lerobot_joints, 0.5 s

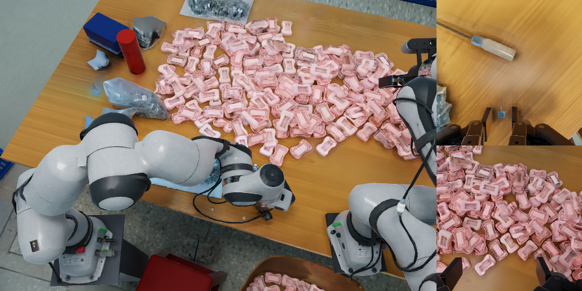R joints -5 -63 -6 -159 -1 123 -10, 348 -530 407, 47 1 -88, 1 -100 0, 90. L joints -74 36 -8 -110 9 145 -20, 89 -141 12, 0 0 -100, -92 -38 0, 28. Camera -227 12 1225, 43 -1 -90, -3 -100 0
{"right_j1.pos": -5.1, "right_j2.pos": -63.1, "right_j3.pos": -5.9, "right_j4.pos": -158.8, "right_j5.pos": -0.6, "right_j6.pos": 122.9, "right_j7.pos": -9.9, "right_grip.pos": 100, "left_j1.pos": -73.8, "left_j2.pos": 36.2, "left_j3.pos": -8.4, "left_j4.pos": -109.8, "left_j5.pos": 8.7, "left_j6.pos": 144.7, "left_j7.pos": -20.4, "left_grip.pos": 31}

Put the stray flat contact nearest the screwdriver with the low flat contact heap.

{"right_j1.pos": -5.1, "right_j2.pos": -63.1, "right_j3.pos": -5.9, "right_j4.pos": -158.8, "right_j5.pos": -0.6, "right_j6.pos": 122.9, "right_j7.pos": -9.9, "right_grip.pos": 100, "left_j1.pos": -73.7, "left_j2.pos": 36.1, "left_j3.pos": -8.4, "left_j4.pos": -110.0, "left_j5.pos": 8.7, "left_j6.pos": 144.7, "left_j7.pos": -20.4, "left_grip.pos": 0}
